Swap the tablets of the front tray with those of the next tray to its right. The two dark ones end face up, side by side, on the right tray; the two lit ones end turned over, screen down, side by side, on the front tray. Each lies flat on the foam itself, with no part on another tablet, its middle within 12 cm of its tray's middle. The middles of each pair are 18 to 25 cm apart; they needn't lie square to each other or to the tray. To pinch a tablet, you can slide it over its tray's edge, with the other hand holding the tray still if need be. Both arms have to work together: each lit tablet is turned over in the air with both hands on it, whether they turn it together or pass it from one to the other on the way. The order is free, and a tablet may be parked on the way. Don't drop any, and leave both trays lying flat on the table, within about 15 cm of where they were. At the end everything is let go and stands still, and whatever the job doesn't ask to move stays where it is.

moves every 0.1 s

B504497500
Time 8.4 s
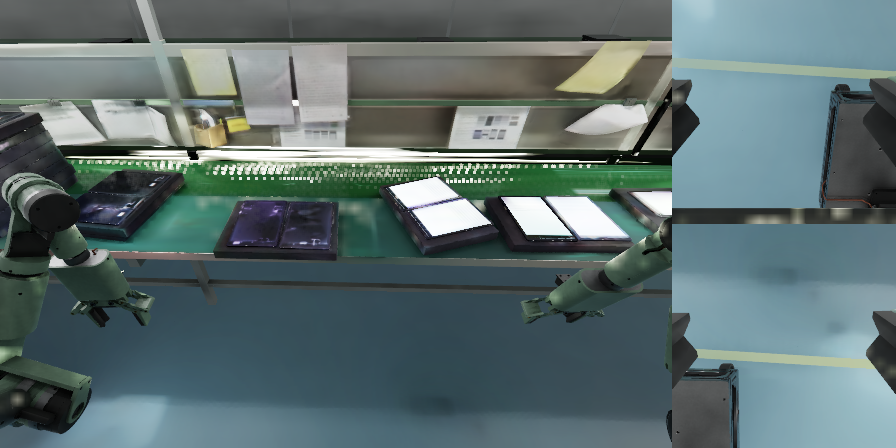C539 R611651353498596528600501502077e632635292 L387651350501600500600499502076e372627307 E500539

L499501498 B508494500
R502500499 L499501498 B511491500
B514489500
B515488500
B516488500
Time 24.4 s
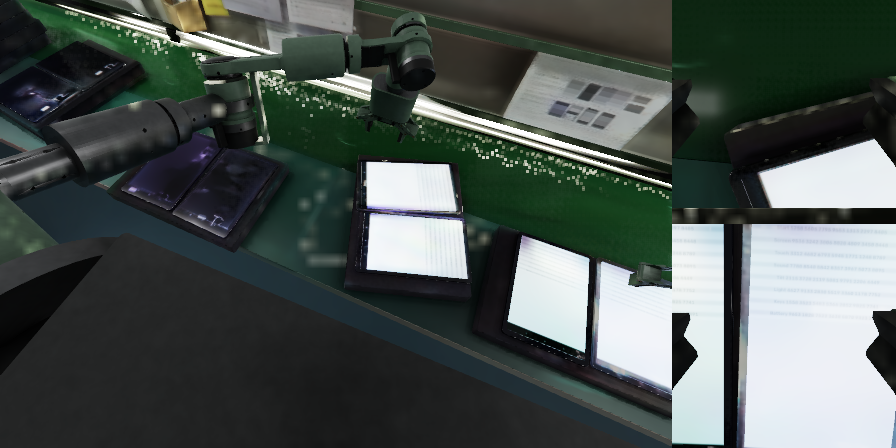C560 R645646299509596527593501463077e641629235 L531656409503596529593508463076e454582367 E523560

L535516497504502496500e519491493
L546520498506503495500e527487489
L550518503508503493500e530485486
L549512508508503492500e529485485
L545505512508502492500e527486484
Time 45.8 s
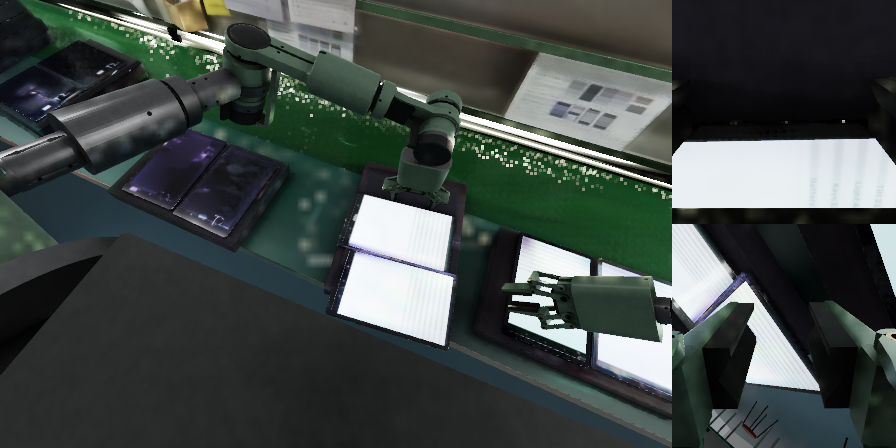C560 R579653297435569530531561427027e668614205 L545671365506599512595498470077e466570365 E523560

R475493480477520525500e516482480
R483494485477520523500e515482480
R490496489478519520500e513483483
R496497493480518517500e511484485
R501499496482517514500e509486487
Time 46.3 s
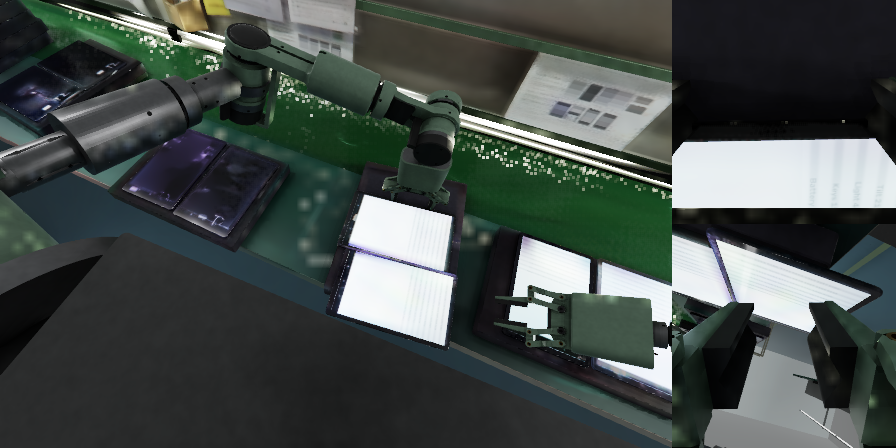C560 R572650291421553532480527406027e675606196 L545671365506599512595498470077e466570365 E523560

R503501499485514511500e507489490
R503501500490510508500e505492494
R503501500494505504500e503495496
R501501499497502501500e501499499
hold
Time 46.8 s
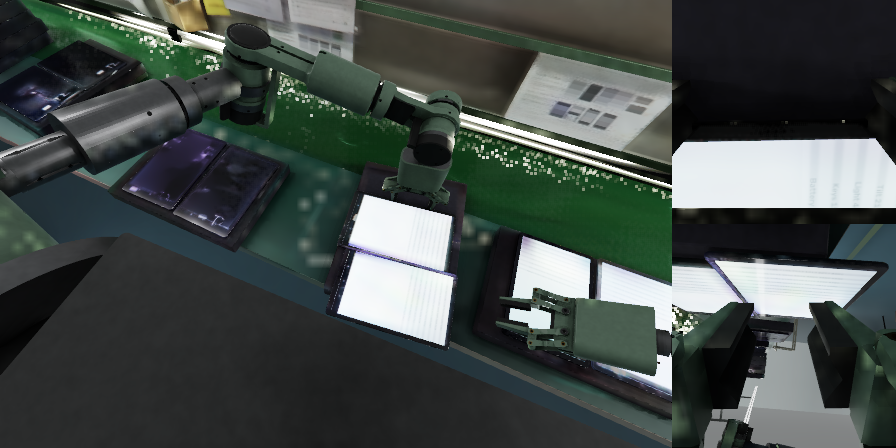C560 R574650290421550535466511407027e677602193 L545671365506599512595498470077e466570365 E523560

hold
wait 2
R496499500498501503500e499501499
R486496498492506510500e498503498
R475493496483513518500e497503496
R470493495474518525500e496505495
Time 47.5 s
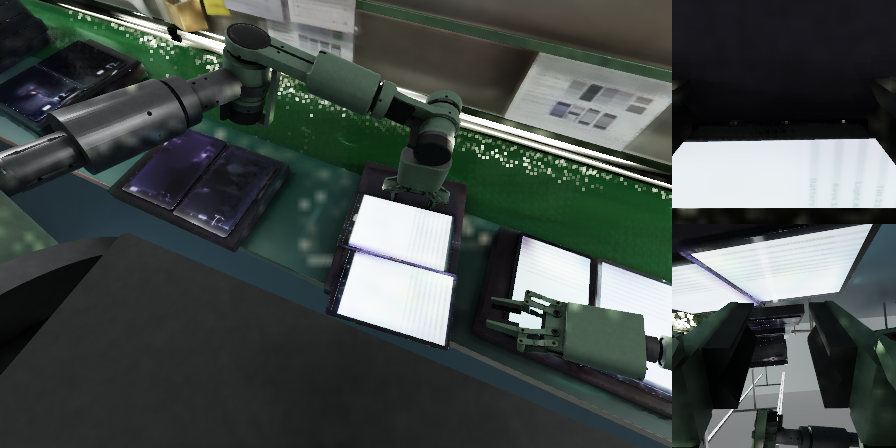C560 R567649290417541538453485413027e676603192 L545671365506599512595498470077e466570365 E523560

R470497496467522529500e495506494
R475506497461525529500e494506494
R482518495457526528500e495506494
R488530490457526525500e495505494
R492539485458524521500e495505494
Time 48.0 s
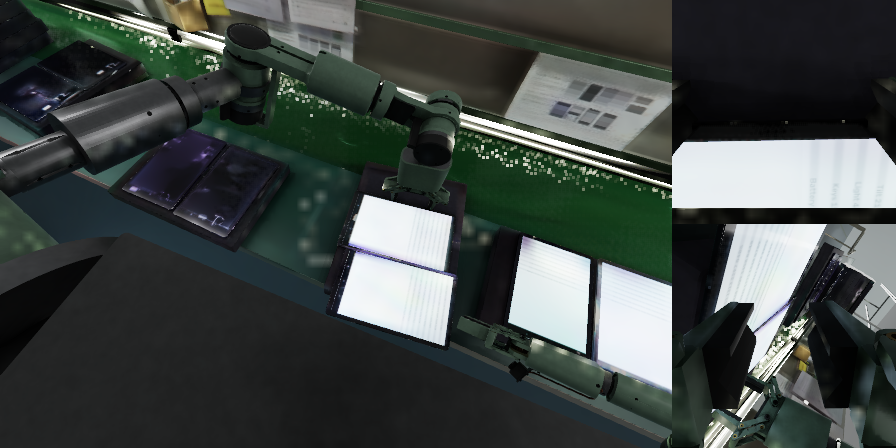C560 R557658286421532552453414482027e674606189 L545671365506599512595498470077e466570365 E523560

R496542482462520516500e496504496
R498536482471516511500e497503498
R499522487484509505500e498502498
R499509494493503502500e499501500
R500502499
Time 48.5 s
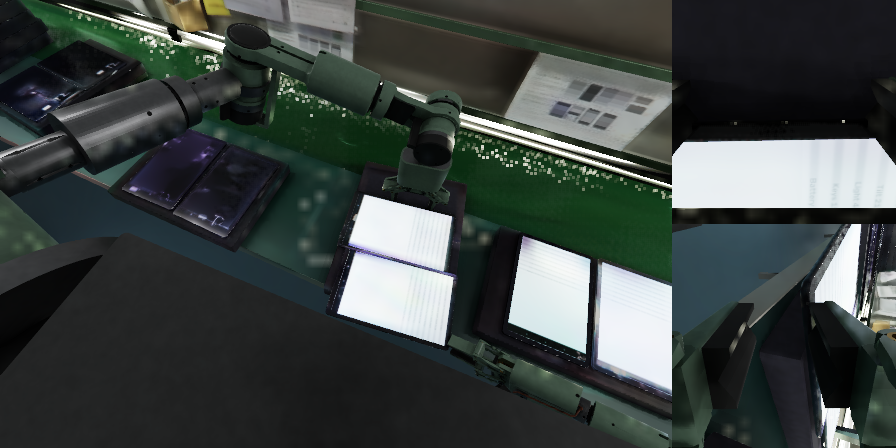C560 R555670279426541553467409524027e673607188 L545671365506599512595498470077e466570365 E523560

hold
hold
hold
R495500504
R490500507
R488499508
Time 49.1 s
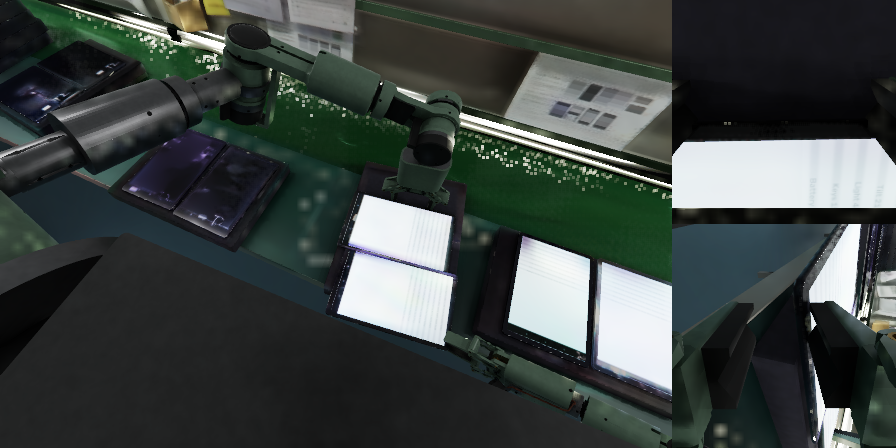C560 R553670281426541554467409524027e672608191 L545671364506599512595498470077e466570365 E523560

R489499507e496508509
R490500507e495508509
R489500508e495508511
R488500508
R489499508
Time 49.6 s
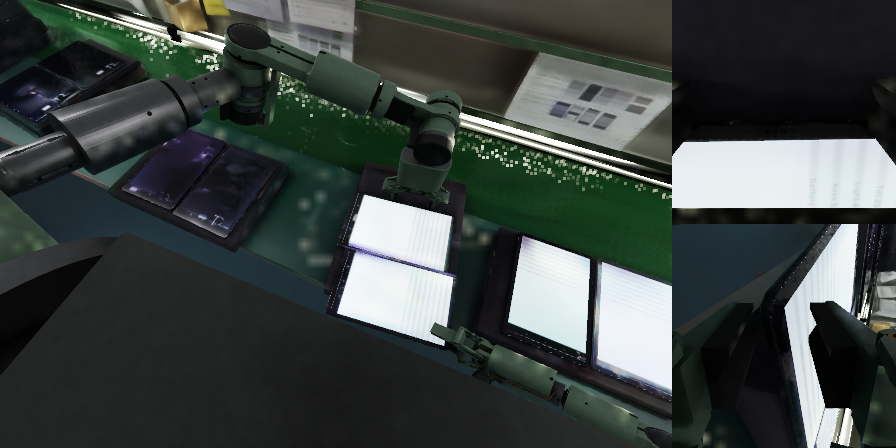C560 R547670285426541554467409524028e669613196 L545671364506599512595498470077e466570365 E523560

R495495504504500505500
R500492500508500510500
R501493496508500512500e452519436
R500492497507500512500e448519445
R500495495508500510500
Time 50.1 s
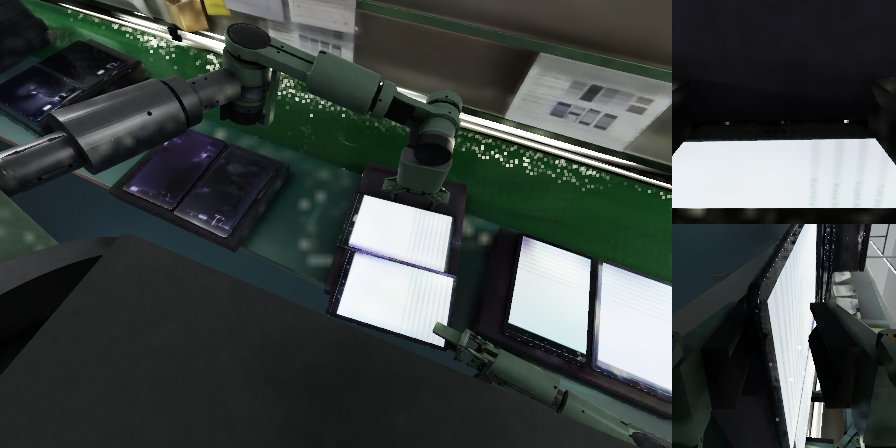C560 R547667285420520557484402511028e652621177 L545671364506599512595498470077e466570365 E523560

R500491497507501511500
R501491498507500512500
R501491499508500512500e463515492
R501495500504501507472e473510493
R498497499501500502472
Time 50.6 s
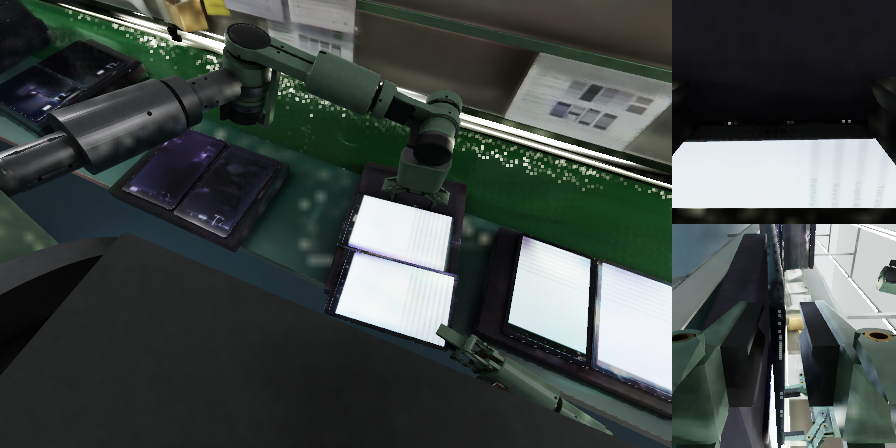C560 R547664284419500559500400501013e637626171 L545671364506599512595498469077e466570365 E523560

R499500499500499500483
R500499501500500500493
R500499500500500500493
R499499499500500500493
R499495500
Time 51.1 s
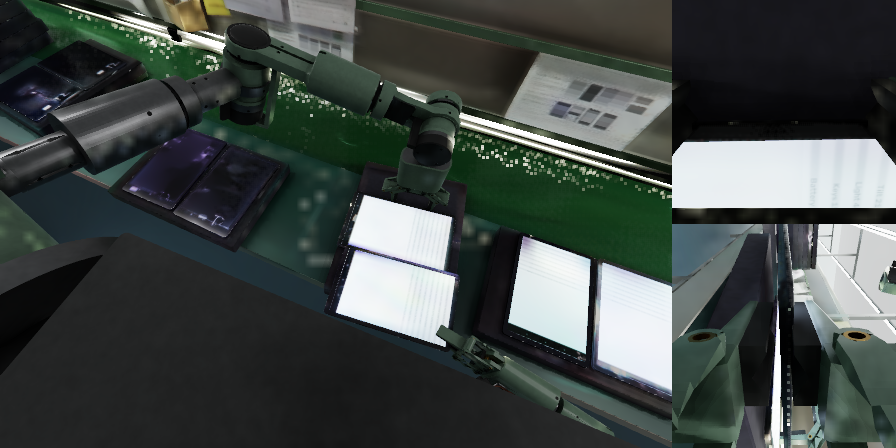C560 R548664284419501559499400501008e638626171 L545671364506599512595498469077e466570365 E523560

R500492500
R500484500e496497492
R500477500e497496490
R507466497
R515457494
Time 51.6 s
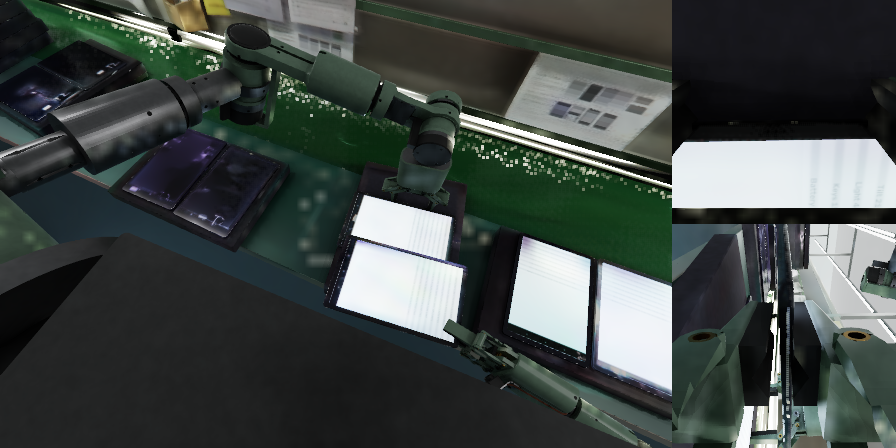C560 R549650284419500559500400500008e639623167 L545671364506599512595498469077e466570365 E523560

R510475496
R503496499
hold
hold
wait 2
R504499497e499498495
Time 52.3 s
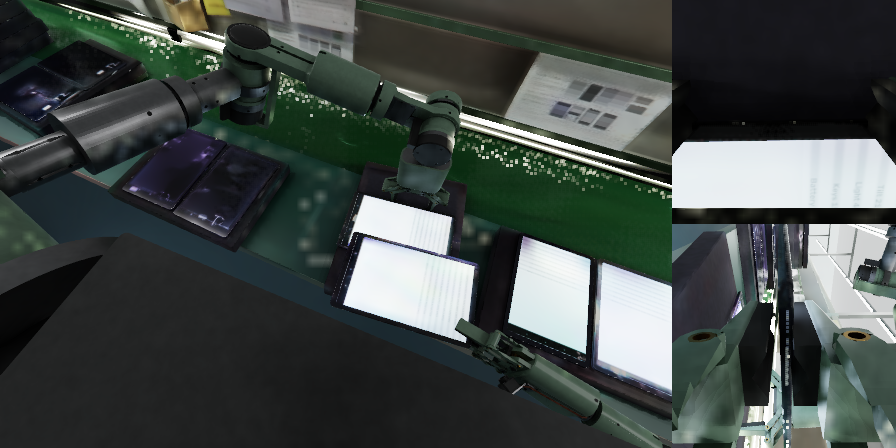C560 R552646283419501559499400500008e643618163 L545671364506599512595498469077e465570365 E523560

R517498487500501501493e495491483
R533496475500503502493e491481467
R546495463500504502493e488471456
R553493452499505502493e486463451
R556490444499505500493e485456451
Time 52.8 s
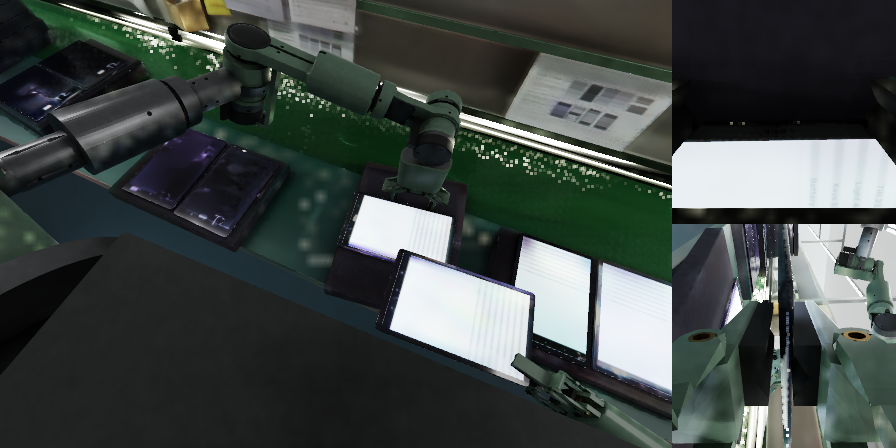C560 R573642265423498564503400500008e638606146 L545671364506599512595497469077e466570365 E523560

R553486441499503499493e486454456
R545485444499502498493e488457465
R533486455500502497493e491464474
R520491472e495477485
R507496489e498491495
